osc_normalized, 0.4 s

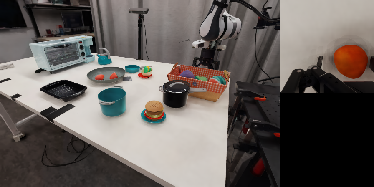R 352 -364 27, 0 -1 -100, -92 40 0, 82. Camera 395 513 354, 35 -80 -49, -92 -39 -2

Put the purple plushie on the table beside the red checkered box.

[0.044, 0.106, 0.528, 0.003, -0.002, 0.142, -0.99]
